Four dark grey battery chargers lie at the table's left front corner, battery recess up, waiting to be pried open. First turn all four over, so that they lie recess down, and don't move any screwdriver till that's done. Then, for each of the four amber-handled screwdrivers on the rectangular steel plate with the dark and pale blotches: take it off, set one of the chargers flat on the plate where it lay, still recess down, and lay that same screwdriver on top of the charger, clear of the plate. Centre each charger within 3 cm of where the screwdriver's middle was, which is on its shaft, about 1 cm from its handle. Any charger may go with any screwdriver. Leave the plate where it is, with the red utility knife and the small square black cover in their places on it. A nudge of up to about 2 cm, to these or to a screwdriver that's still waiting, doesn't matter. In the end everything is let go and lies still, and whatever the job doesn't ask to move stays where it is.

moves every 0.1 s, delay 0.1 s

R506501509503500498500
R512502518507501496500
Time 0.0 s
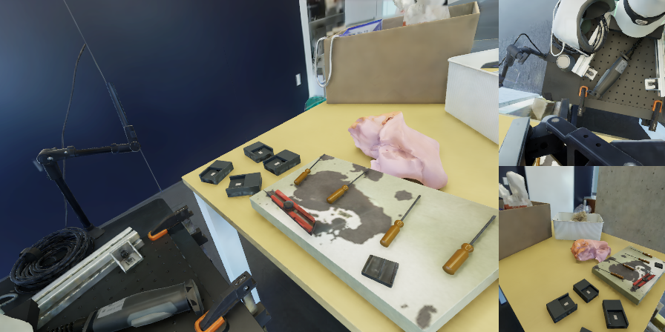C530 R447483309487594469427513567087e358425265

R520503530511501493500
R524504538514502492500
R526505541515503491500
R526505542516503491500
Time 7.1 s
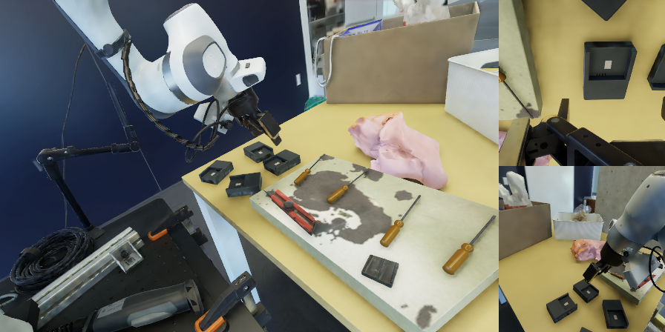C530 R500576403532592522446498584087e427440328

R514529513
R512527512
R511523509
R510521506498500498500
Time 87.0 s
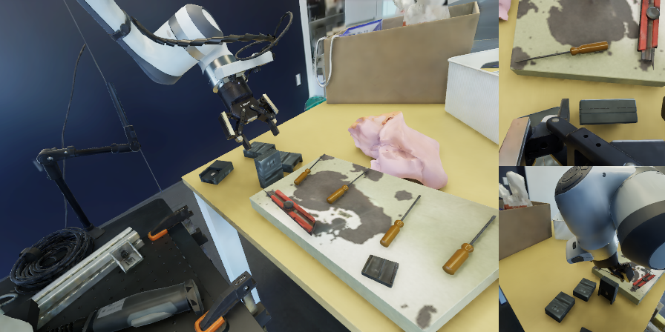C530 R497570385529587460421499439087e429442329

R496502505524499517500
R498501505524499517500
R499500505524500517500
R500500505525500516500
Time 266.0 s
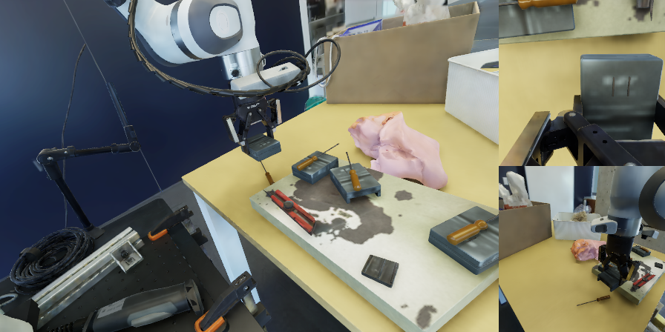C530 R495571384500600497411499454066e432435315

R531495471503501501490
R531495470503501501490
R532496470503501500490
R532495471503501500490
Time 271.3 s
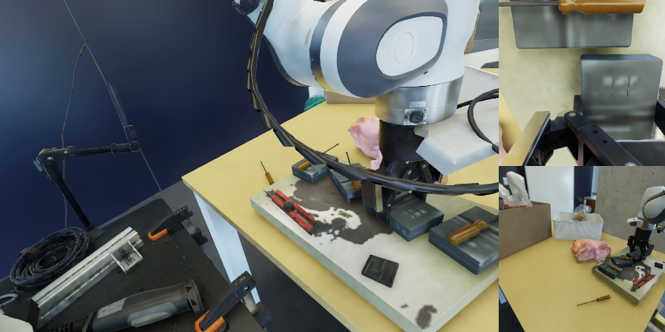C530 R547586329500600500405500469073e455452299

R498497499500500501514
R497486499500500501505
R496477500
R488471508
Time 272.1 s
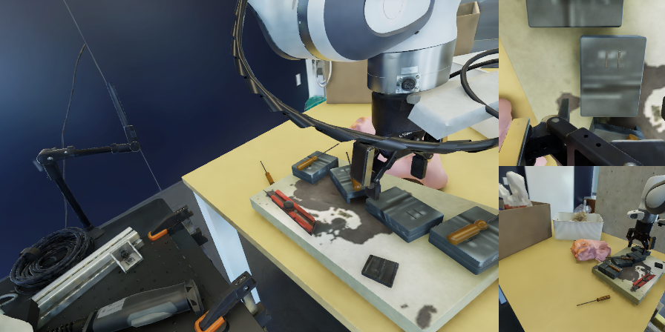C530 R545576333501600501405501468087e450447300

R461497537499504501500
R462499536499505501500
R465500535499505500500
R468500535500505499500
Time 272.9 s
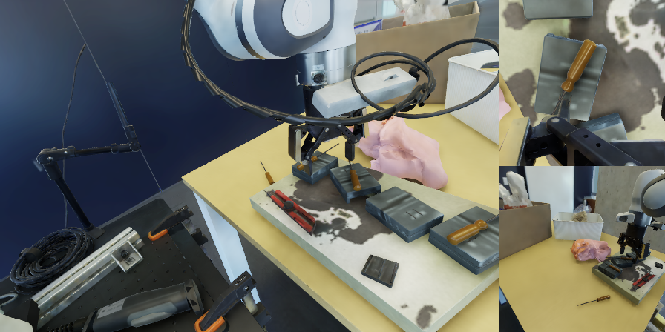C530 R523575357498600500404498472087e442440307

R470499537499505498500
R470499537499505498500
R471499537499505498500
R471500536500504498500
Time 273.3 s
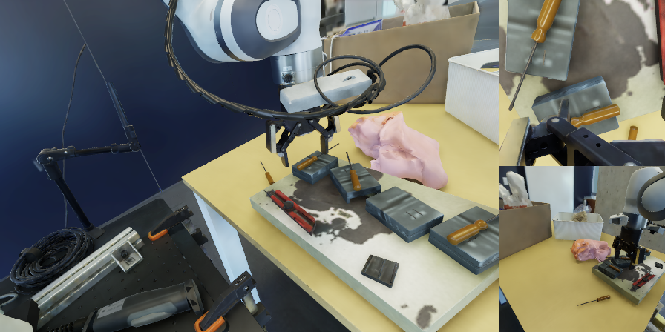C530 R513575368498600500403498475087e439439311

R472500536500504498500
R472500536500504497500
R473501536499504497500
R472503536499504497500
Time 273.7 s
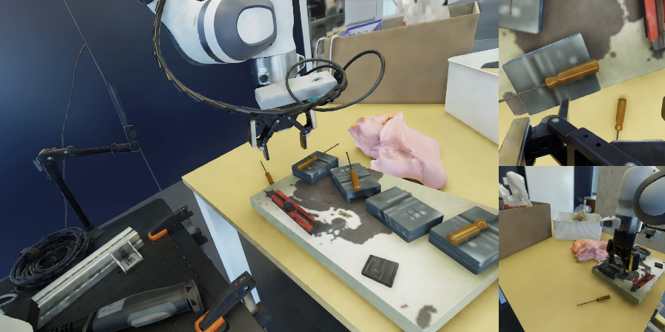C530 R504575379497600501403498477087e436439315

R473504536499504497500
R475512534500504497500
R479519531500504497500
R487519522500503498500
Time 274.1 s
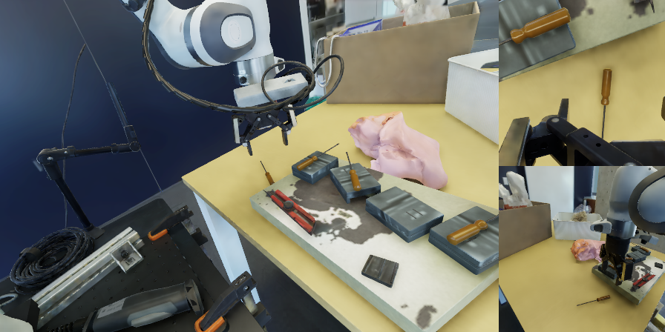C530 R495576388498600500402498479087e434439319

R495526514499503498500
R502529509500502498500
R506530506500502498500
R507528506500502498500
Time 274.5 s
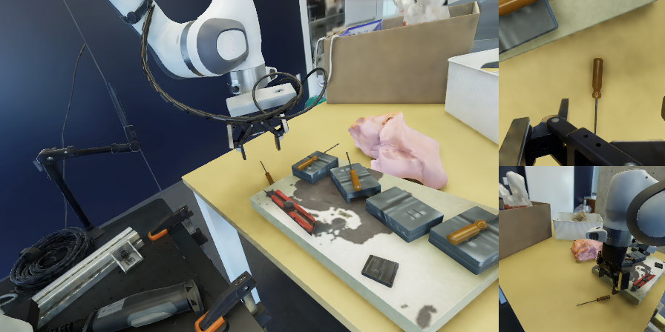C530 R492580390498600500402498480087e434441321

R507523506500502498500
R508519507500502497500
R508517508500502497500
R508516508499502497500
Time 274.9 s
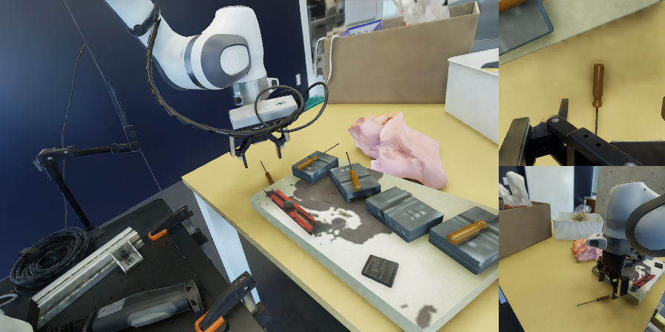C530 R492586390498600501402498480087e437443323

R508517508499501497500
R508517509
R508516509
R507513509
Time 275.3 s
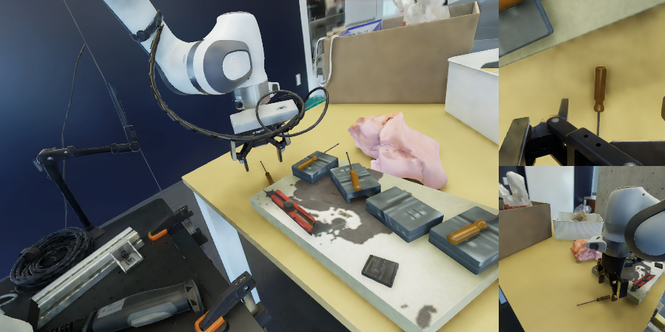C530 R492588390498600500402498480087e437444323

R507511509
R507509509500502498500
R507508509500502498500
R507508508500502498500
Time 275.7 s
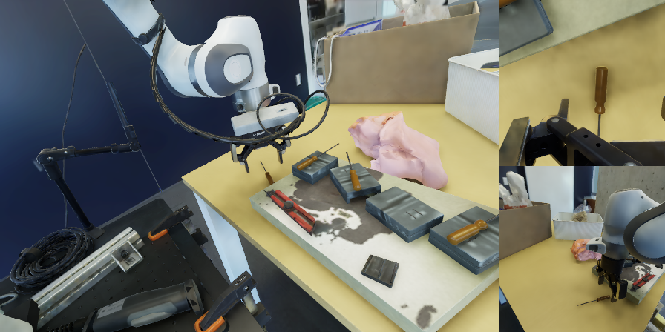C530 R492589390498600500402498480087e438445324

R507508508
R506508507
R504506505
R502503503
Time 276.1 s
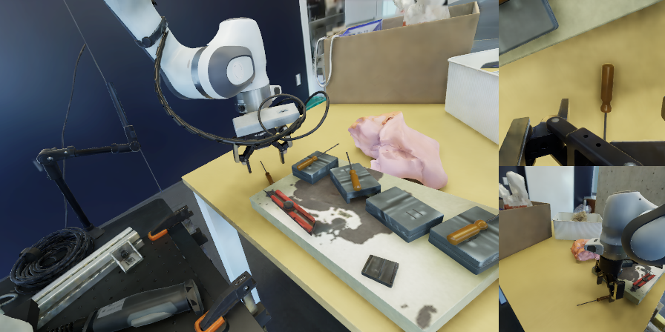C530 R494591392499600500402499482087e439447325

hold
hold
R500498499
R499498498
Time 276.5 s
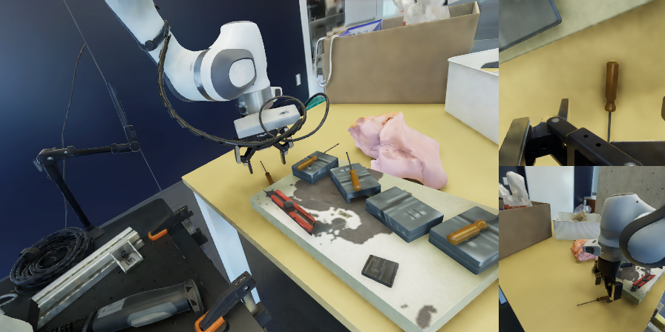C530 R494592392500600500402500482087e439448326

R499498498
R499498498
R499498498
R499498499
R498498499
R498498499
R498503499500500500460
R498507499500500500460
R498511499500500500460
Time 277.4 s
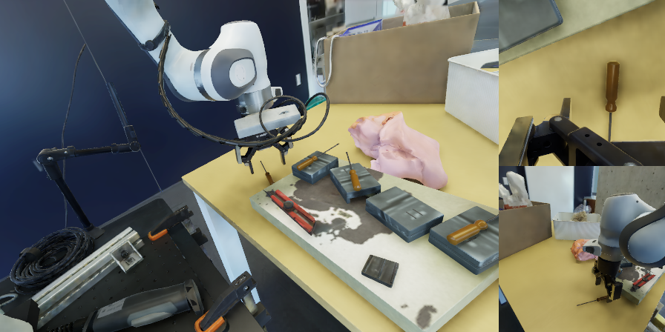C530 R494592392500600500402500482074e439448326

R498513499500500500462
R499514500500500500472
R499515501500500500482
R500515502500500499491
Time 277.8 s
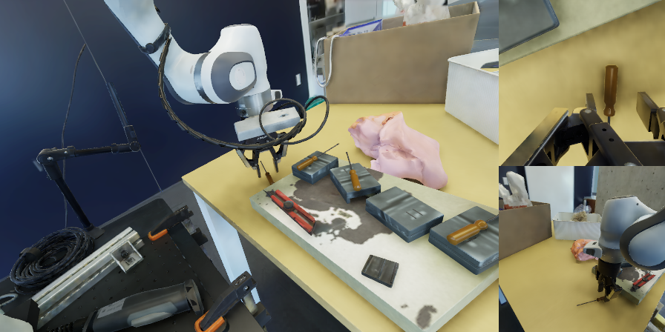C530 R494594391499600500402499481036e440449326

R501515502
R501513503
R501510503
R501508503
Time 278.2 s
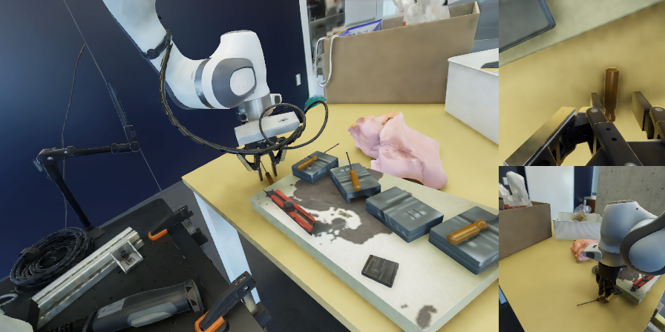C530 R493596391500600499402500481036e440450327

R502506503
R502506503
R502505502
R502504502
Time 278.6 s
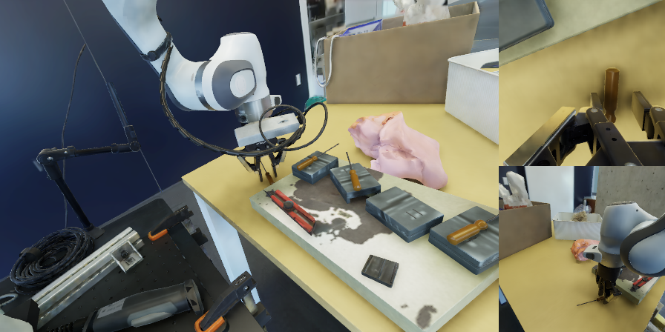C530 R493597392500600500402500481036e440450327

R502503502
R501501502
hold
hold
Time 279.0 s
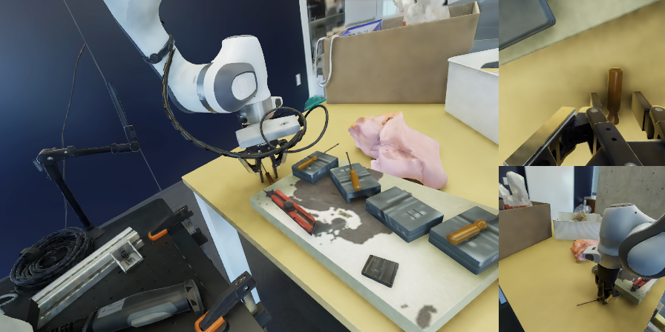C530 R494598392500600500402500482036e441451328

hold
hold
hold
R500500499500500501464
R500500499500500501464
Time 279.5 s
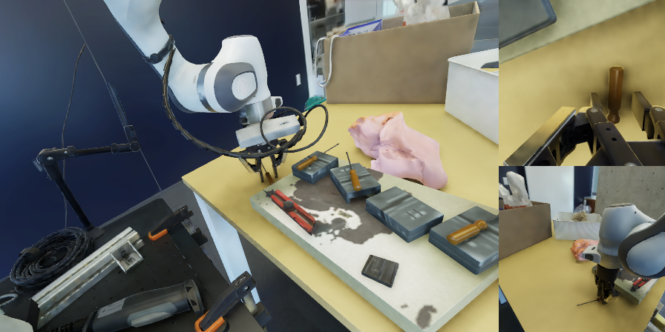C530 R494598392500600500402500482032e441451328

R500500499500500501467
R500499499500500501477
R500499499500500501486
R500498499500500501487
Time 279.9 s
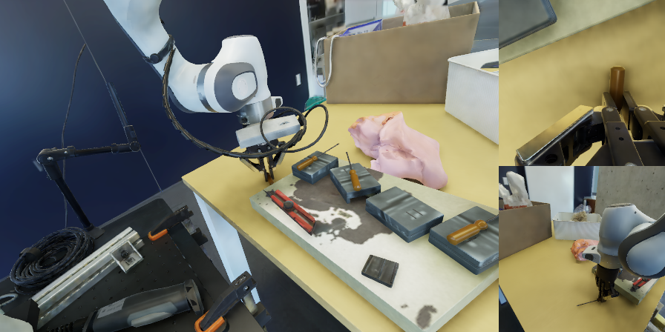C530 R494598392500600500402500482013e441451328

R499487499500500501487
R499476499
R498462499
R496451498
R494443497
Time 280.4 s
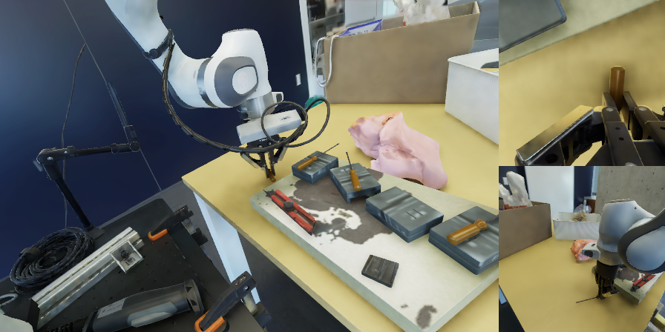C530 R496592393501600500402501482013e439448326

R492441495
R495446486500501502490
R499453478500502502490
R506466467500503502490
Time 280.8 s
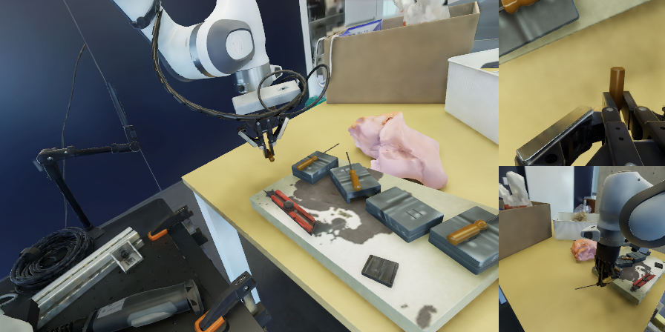C530 R498577393502600500401502484013e436442322

R511476460500503503490
R514486456500504503490
R516491455500504503490
R517493456500504502490
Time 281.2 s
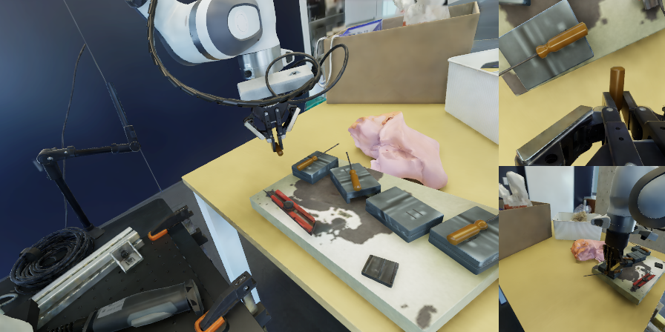C530 R506573382502600500401502490013e435438316

R517494458500504502490
R517493459500504502490
R517493460501504502490
R517492461501504502490
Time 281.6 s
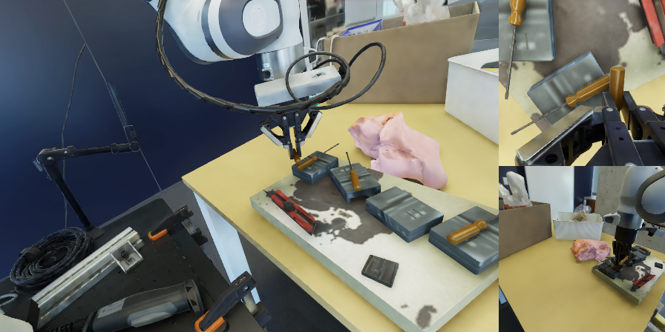C530 R514573370502600499400502496013e437438312

R518492461501504502490
R519492462501504502490
R520492463501504502490
R521492464501504502490
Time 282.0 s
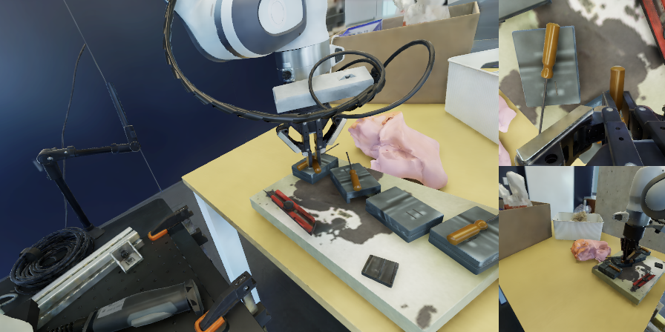C530 R522573357502600499400502503013e439438309

R522493465501505502490
R523494465501505502490
R524496466501504502490
R524498467501504502490
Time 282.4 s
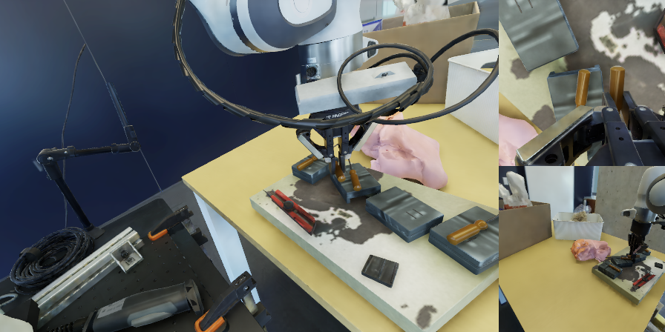C530 R530571345502600499400502510013e441439305

R525500467502504503490
R526502468502504503490
R526504468502504503490
R519504479501502502490
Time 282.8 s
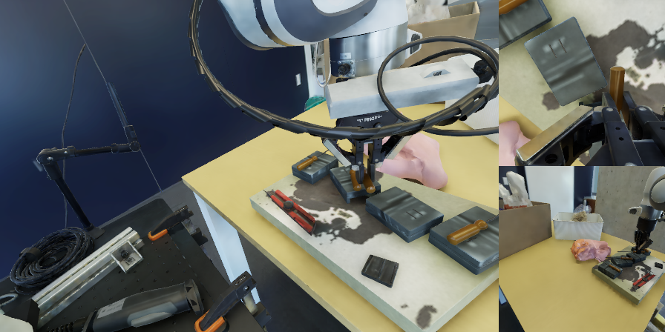C530 R538571334502600499401502516013e444440302

R516506483501502502490
R514508487
R513508488502501502490
R510506491502501502490
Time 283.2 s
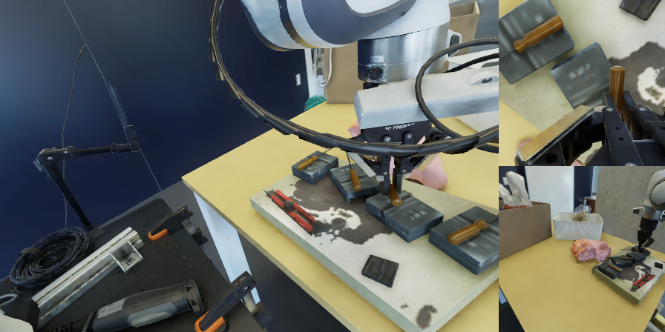C530 R543573328502600498402502519013e447443300

R507509493502500502490
R504510496
R503511498502499502490
R503511499
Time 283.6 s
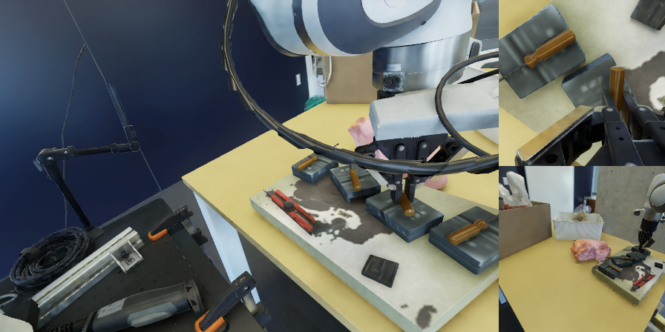C530 R545575325501600498402501521013e449445300

R503509500
R503509501
R502509502
R502509502
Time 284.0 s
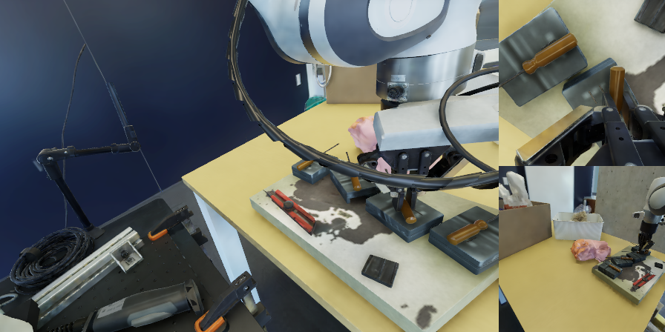C530 R545578324500600498402500521013e450446300

R502507502
R503504502
R503502503
R503501503
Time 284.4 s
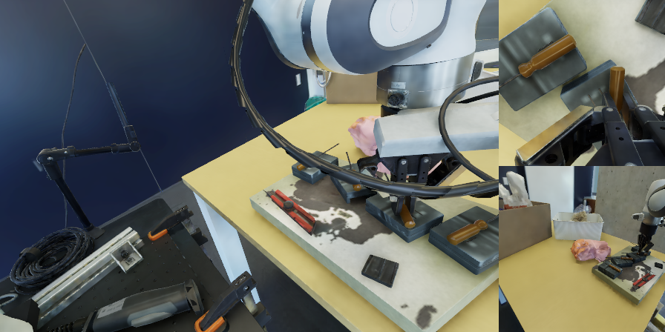C530 R545579324499600498402500521013e451447300

R503501503
R502501503
R502501502
R502501501
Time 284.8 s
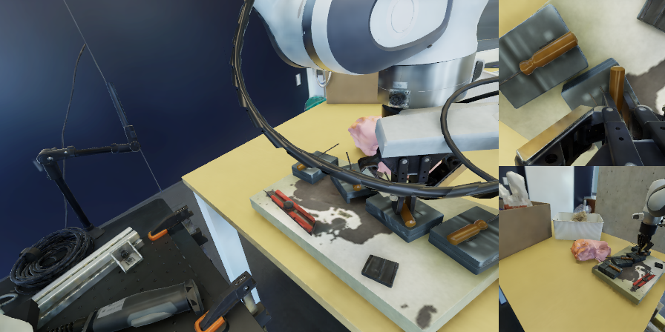C530 R545579325500600499402500520013e451447300

hold
hold
hold
hold
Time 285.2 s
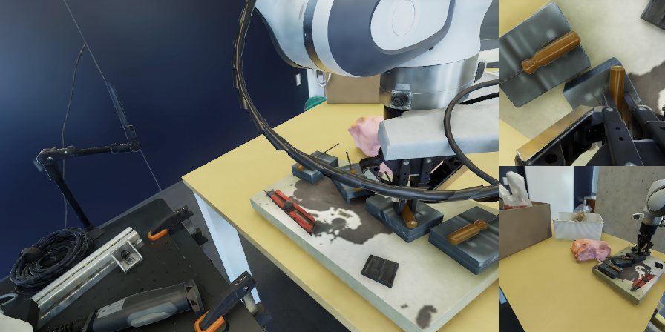C530 R546580325500600500402500520013e451448300

hold
R499499501500500500540
R499499501500500500540
R499499501500500500540
R499498501500500500540
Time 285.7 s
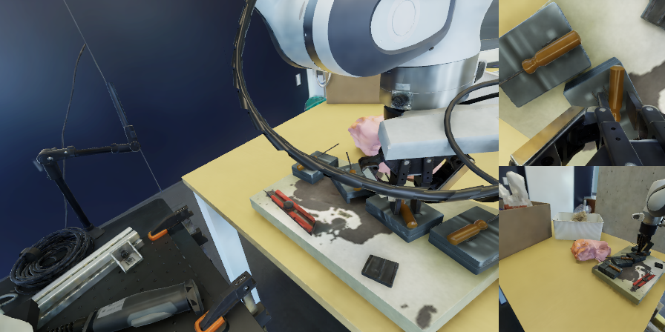C530 R546580325500600500402500520033e451448300

R499487501500500500540
R499476500500500500540
R498463500500500501536
R495453499500500501526
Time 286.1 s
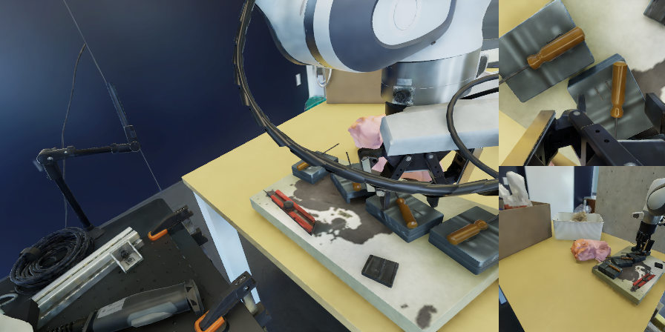C530 R547578325501600500402501520064e451447299

R490447499499501502518
R487445500499501503508
R484446502499501503500
R482448503499501503500
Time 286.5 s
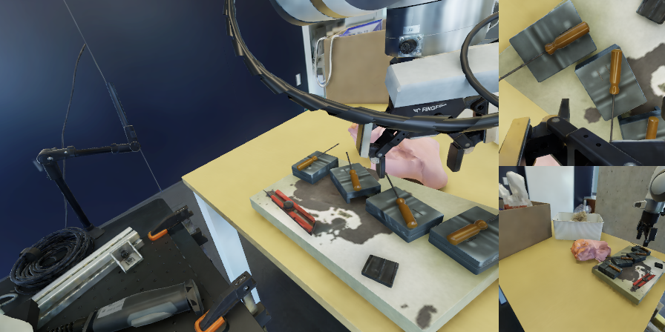C530 R548564326502600501402502519086e446442299

R481450505499501503500
R480451505499501503500
R479452506499502503500
R479452506499502503500
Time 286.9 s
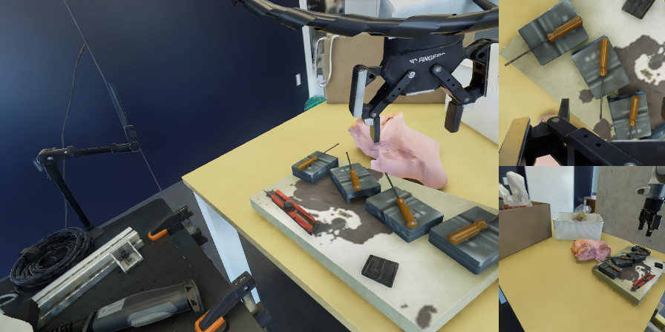C530 R546548328502600501402502518086e440435298

R480452506498502503500
R480451506498503503500
R482455506498503502500
R483458505498503502500
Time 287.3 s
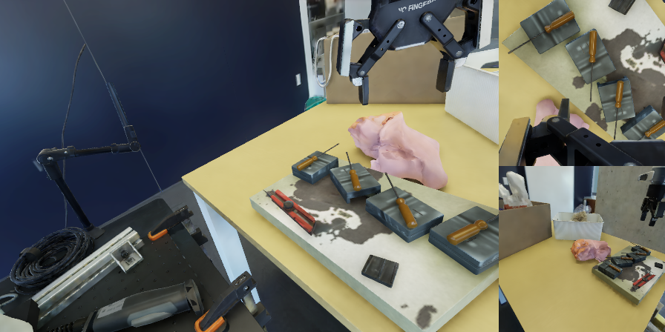C530 R544535331502600501402501517086e434431297

R485472502498503502500
R487483499498503502500
R489493497498503503500
R490497497498503503500
